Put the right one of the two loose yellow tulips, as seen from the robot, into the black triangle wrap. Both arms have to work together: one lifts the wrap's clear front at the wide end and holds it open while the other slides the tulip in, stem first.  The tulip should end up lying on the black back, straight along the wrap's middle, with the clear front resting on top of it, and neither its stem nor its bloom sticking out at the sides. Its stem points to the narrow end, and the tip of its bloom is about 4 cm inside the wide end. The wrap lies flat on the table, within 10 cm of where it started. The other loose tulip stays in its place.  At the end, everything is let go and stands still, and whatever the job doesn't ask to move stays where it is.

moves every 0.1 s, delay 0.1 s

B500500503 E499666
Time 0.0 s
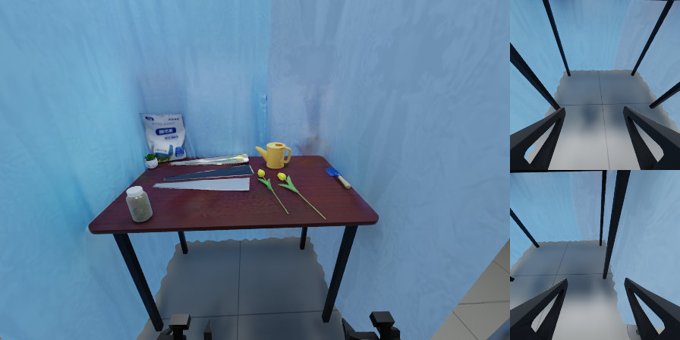C526 R579661327499538593600501501089e573649168 L458661326501538592600498500089e463649167 E500531

R498503499 E500667
R498503499 E500621
R499502499 E500547
E500507
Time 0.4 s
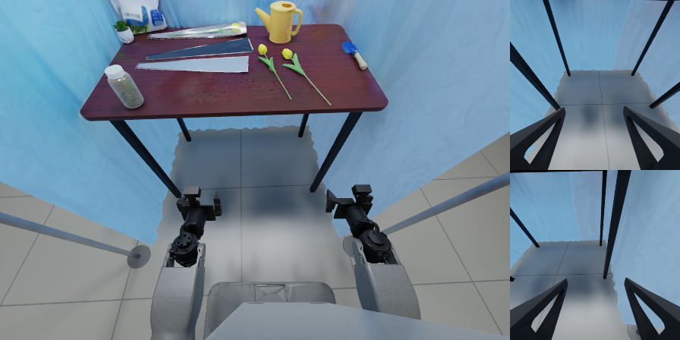C559 R578653323498538593600501501089e574641165 L458653323500538592600498500089e463640164 E500559

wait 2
R500493499e500493500 L500493500e500493500
R501487500e500486500 L500486500e500486500
R500480500e500481500 L500478500e500481500
R500478500e500479500 L500477500e500479500
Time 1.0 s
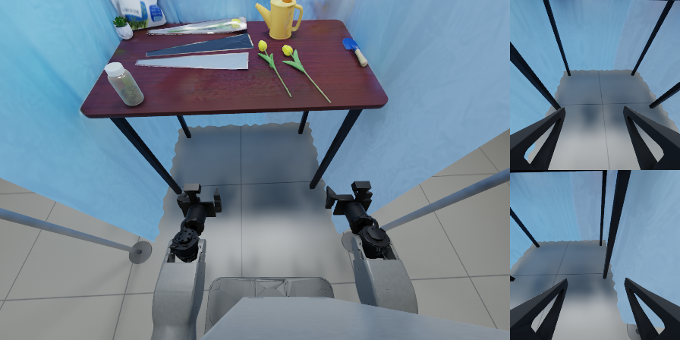C559 R579653323498538592600501501089e574641165 L458654323500539592600498500089e463640164 E500560

R500478500e500478500 L500477500e500478500
R500478500e500477500 L500477500e500478500
R500477500e500477500 L500477500e500478500
R500477500e500477500 L500477500e500477500
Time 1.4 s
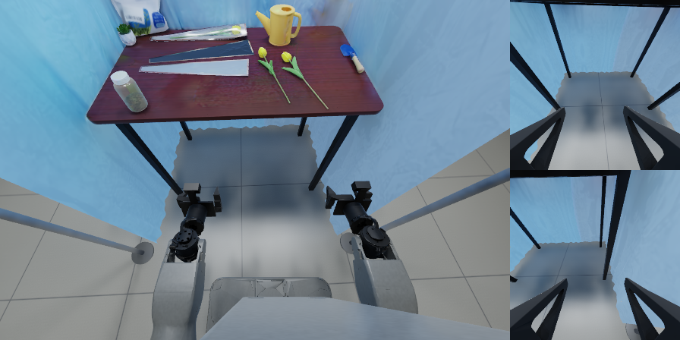C559 R579653323498538592600501501089e574641165 L458653323500538592600498500089e463640164 E500560

R500478500e500477500 L500477500e500477500
R500478499e500477499 L500478500e500478500
R500477499e500477499 L500478500e500478500
R500478500e500478500 L500478500e500478500
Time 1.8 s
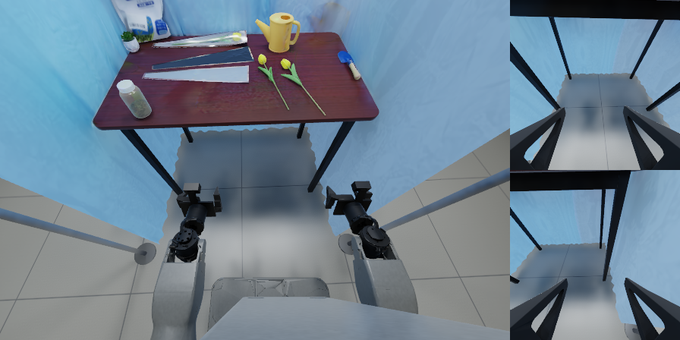C559 R579653323498538592600501501089e574641165 L458653323500538592600498500089e463640164 E500560

R500478500e500478500 L500477500e500477500
R500478500e500477500 L500477500e500477500
R500477500e500477500 L500477500e500477500
R500477500e500477500 L500478500e500477500
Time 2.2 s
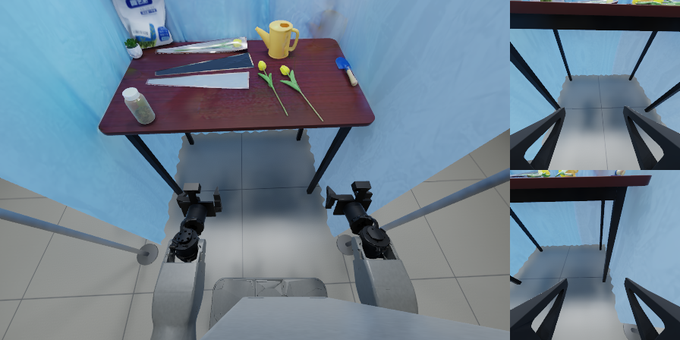C559 R579653323498538592600501501089e574641165 L458653323500538592600498500089e463640164 E500560

R500477500e500478500 L500478500e500478500
R500477500e500478500 L500477500e500478500
R500478500e500477500 L500477500e500478500
R500478499e500477500 L500477500e500477500
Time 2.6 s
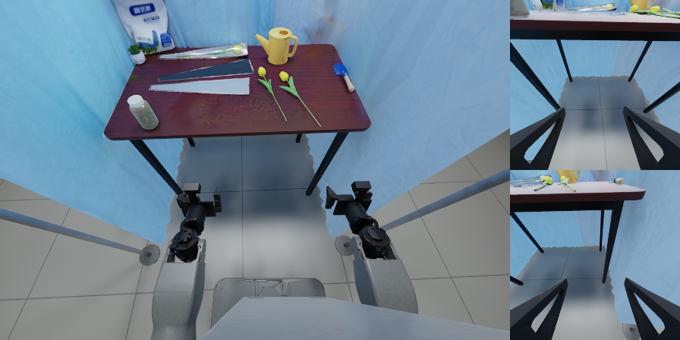C559 R579653323498538592600501501089e574641165 L458653323500538592600498500089e463640164 E500560

R500478499e500477500 L500477500e500477500
R499478500e500477500 L500477500e500478500
R500478500e500478500 L500477500e500478500
R500477500e500477500 L500478500e500478500
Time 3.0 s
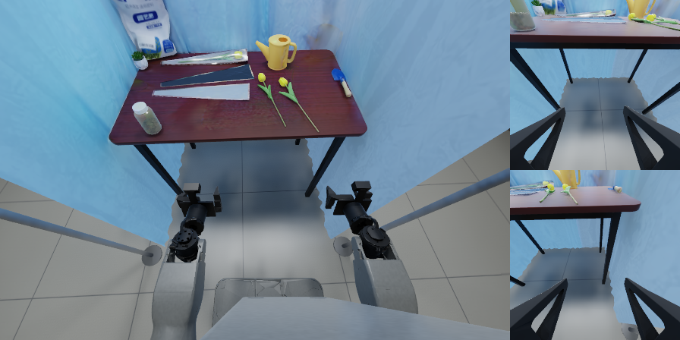C559 R579653323498538592600501501089e574641165 L458653323500538592600498500089e463640164 E500560

R500477500e500477500 L500478500e500477500
R500478500e500477500 L500478500e500477500
R500477500e500477500 L500478500e500478500
R500477500e500478500 L500478500e500478500
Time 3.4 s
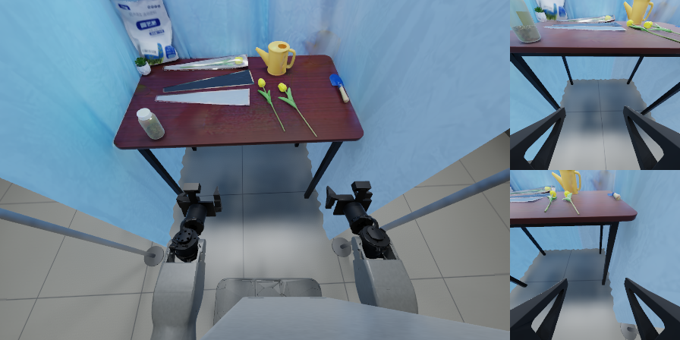C559 R579653323498538592600501501089e574641165 L458653323500538592600498500089e463640164 E500560

R500478500e500478500 L500478500e500478500
R500478500e500477500 L500478500e500477500
R500478500e500477500 L500477500e500477500
R500477500e500477500 L499477500e500477500
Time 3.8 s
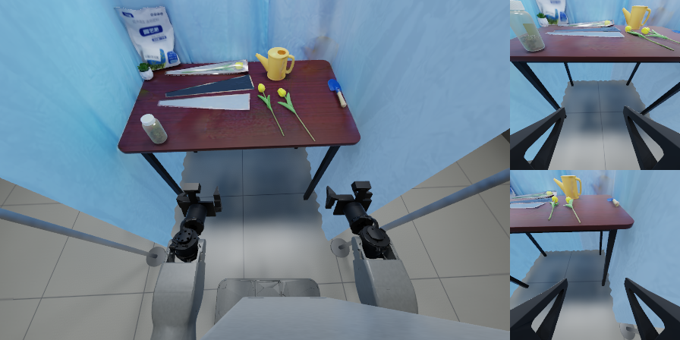C559 R579653323498538592600501501089e574641165 L458653323500538592600498500089e463640164 E500560

R500477500e500477500 L500477500e500478500
R500477500e500477500 L500478500e500478500
R500478500e500477500 L500478500e500478500
R500478500e500477500 L500478500e500478500
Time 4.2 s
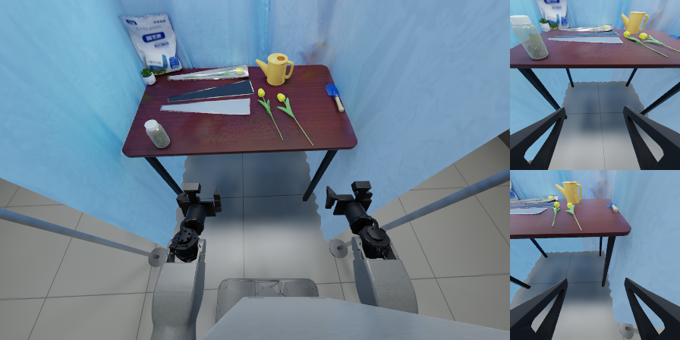C559 R579653323498538592600501501089e574641165 L458653323500538592600498500089e463640164 E500560

R500478500e500477500 L500477500e500478500
R500477500e500477500 L500477500e500478500
R500477500e500477500 L500477500e500478500
R500478500e500477500 L501478500e500478500
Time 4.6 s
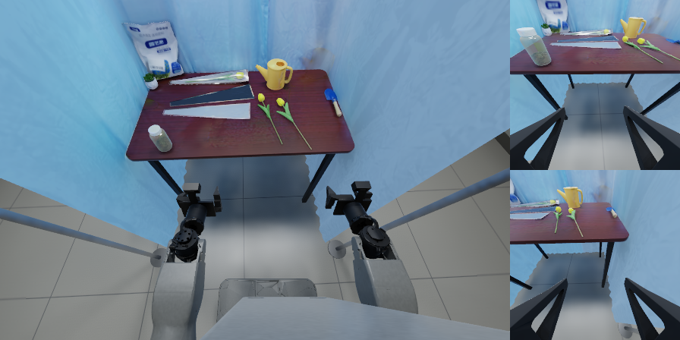C559 R579653323498538592600501501089e574641165 L458653323500538592600498500089e463640164 E500560

R500478499e500477499 L501478500e500478500
R500477500e500477500 L500478500e500478500
R500477500e500477500 L500477500e500477500
R500477500e500477500 L500477500e500477500
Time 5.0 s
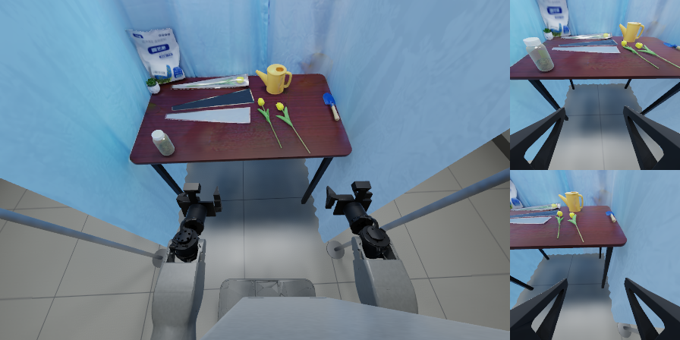C559 R579653323498538592600501501089e574641165 L458653323500538592600498500089e463640164 E500560

R500478500e500477500 L500477500e500478500
R500478500e500478500 L500478500e500478500
R500478500e500477500 L500478500e500478500
R499477500e500477500 L499477500e500477500
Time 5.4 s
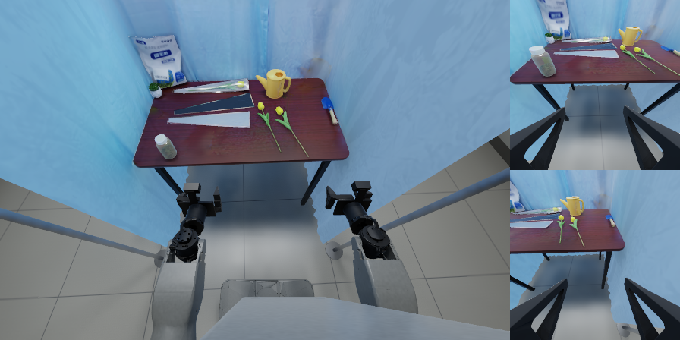C559 R579653323498538592600501501089e574641165 L458653323500538592600498500089e463640164 E500560

R500477500e500477500 L500477500e500477500
R500477500e500477500 L500477500e500478500
R500477500e500478500 L500477500e500478500
R500478500e500478500 L500478500e500478500
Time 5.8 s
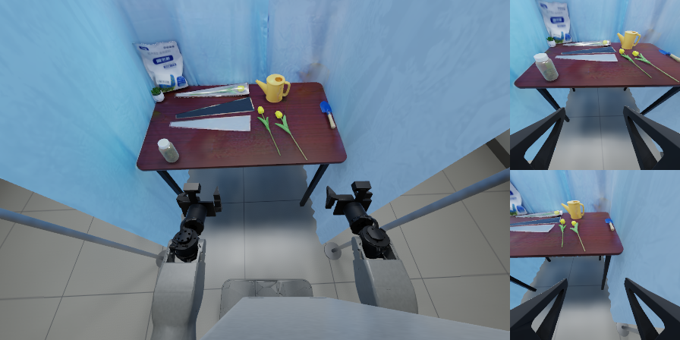C559 R579653323498538592600501501089e574641165 L458653323500538592600498500089e463640164 E500560

R500478500e500477500 L500478500e500477500
R500478500e500477500 L500478500e500477500
R500477500e500477500 L500477500e500477500
R500477500e500478500 L500477500e500478500
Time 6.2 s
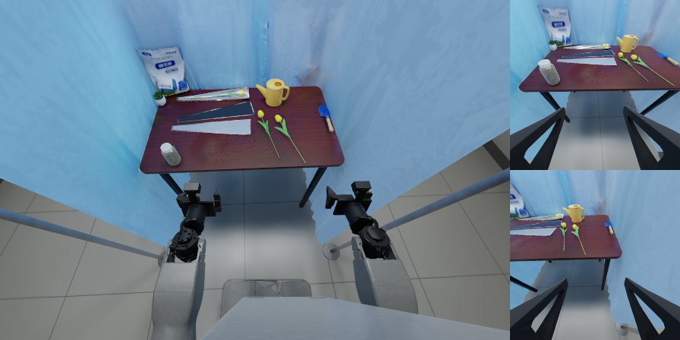C559 R579653323498538592600501501089e574641165 L458653323500538592600498500089e463640164 E500560

R500477500e500478500 L500477500e500478500
R500484500e500483500 L500484500e500484500
R500491500e500490500 L500491500e500490500
R500497500e500495500 L500497500e500495500
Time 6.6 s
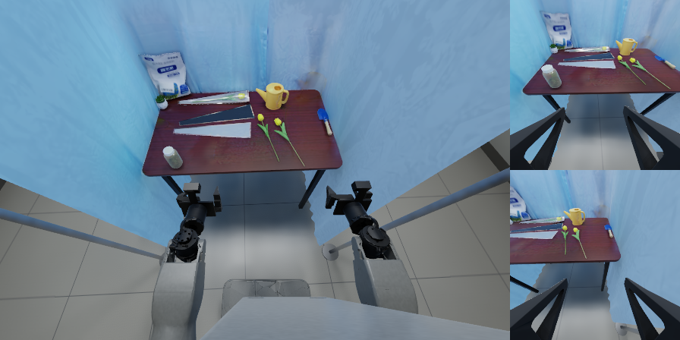C559 R579653323498538592600501501089e574641165 L458653323500538592600498500089e463640164 E500560

Re500497500 Le500497500
Re500497500 Le500497500
Re500497500 Le500497500
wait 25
R500491500e500491500 L501491500e500491500
R500484500e500484500 L500484500e500484500
R500479500e500479500 L500479500e500479500
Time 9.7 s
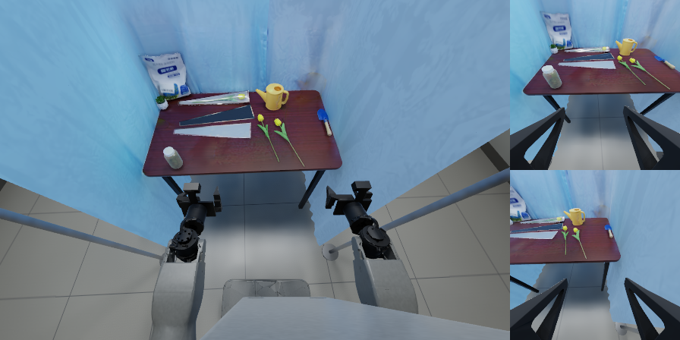C559 R579653323498538592600501501089e574641165 L458653323500538592600498500089e463640164 E500560

R500478500e500478500 L500477500e500478500
R500478500e500478500 L500477500e500478500
R500478500e500478500 L501477500e500478500
R500477500e500477500 L500477500e500478500
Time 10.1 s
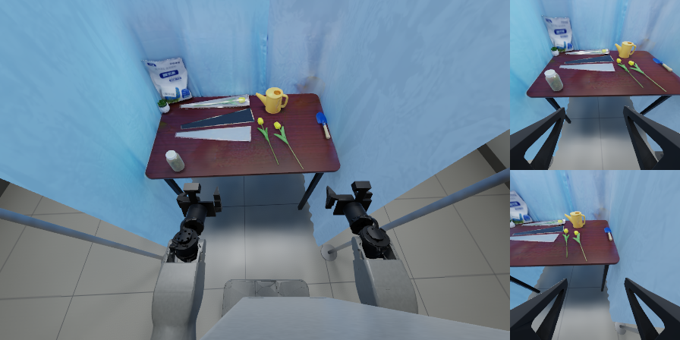C559 R579653323498538592600501501089e574641165 L458653323500538592600498500089e463640164 E500560

R500477500e500477500 L500477500e500477500
R500477500e500477500 L500477500e500477500
R500477500e500477500 L500477500e500478500
R500477500e500477500 L500477500e500478500
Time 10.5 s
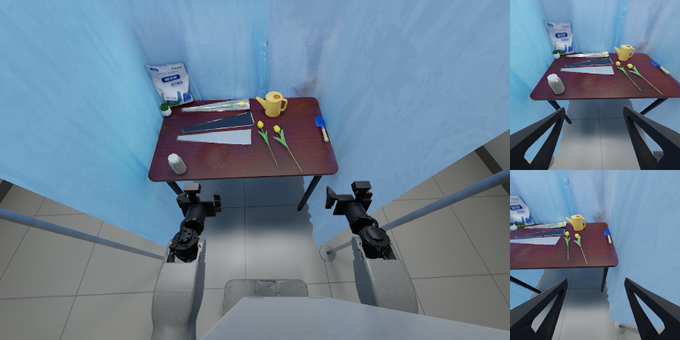C559 R579653323498538592600501501089e574641165 L458653323500538592600498500089e463640164 E500560

R500478500e500477500 L500477500e500478500
R500477500e500477500 L500477500e500478500
R500477500e500477500 L500477500e500478500
R500477500e500477500 L500477500e500478500
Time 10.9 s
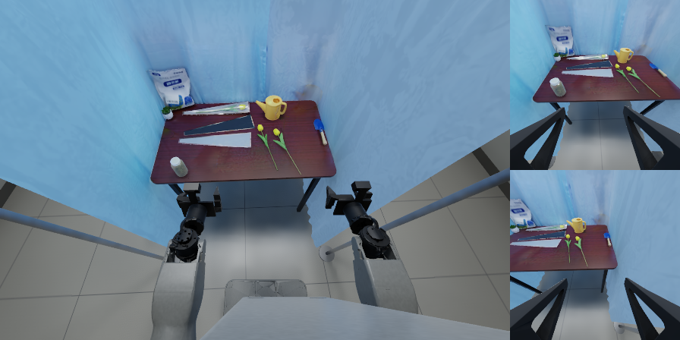C559 R579653323498538592600501501089e574641165 L458653323500538592600498500089e463640164 E500560

R500478500e500477500 L500477501e500478500
R500478500e500477500 L500477501e500478500
R500477500e500477500 L500477500e500477500
R500478500e500477500 L500478500e500477500
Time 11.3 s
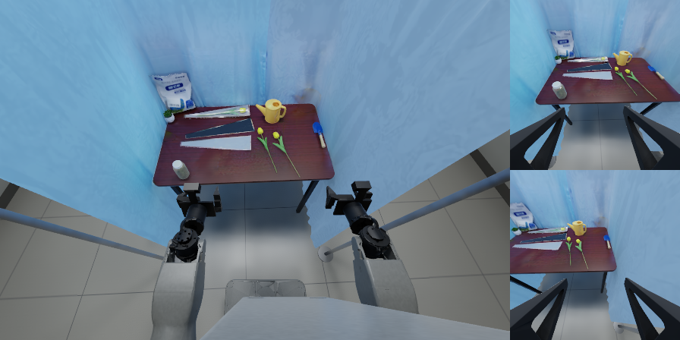C559 R579653323498538592600501501089e574641165 L458653323500538592600498500089e463640164 E500560

R500478500e500477500 L500478500e500478500
R500478500e500478500 L501478500e500478500
R500478500e500478500 L501478500e500478500
R500478500e500477500 L500478500e500478500
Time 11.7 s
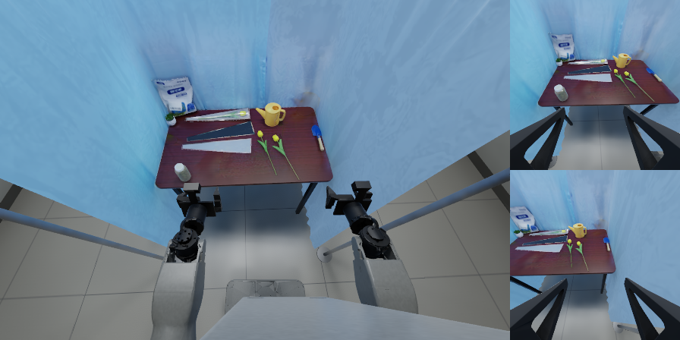C559 R579653323498538592600501501089e574641165 L458653323500538592600498500089e463640164 E500560

R500478500e500477500 L499477500e500477500
R500483500e500483500 L500483500e500483500
R500490500e500490500 L500490500e500490500
R500496500e500495500 L500497500e500496500
